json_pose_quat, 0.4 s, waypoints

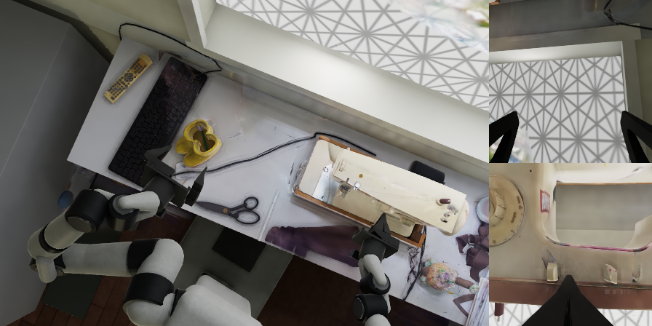R 423 -248 245, 87 4 -48, -5 100 -2, 0. L 275 245 449, 78 -1 -62, 1 100 0, 89. Camera 266 96 1349, 8 4 -100, 52 -85 1
{"right": {"position": [0.423, -0.248, 0.245], "rotation": [0.508, -0.029, 0.861, 0.005], "gripper": 0.000}, "left": {"position": [0.275, 0.245, 0.449], "rotation": [0.433, 0.004, 0.901, -0.003], "gripper": 0.089}}

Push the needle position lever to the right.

{"right": {"position": [0.435, -0.246, 0.243], "rotation": [0.504, -0.040, 0.863, 0.019]}}
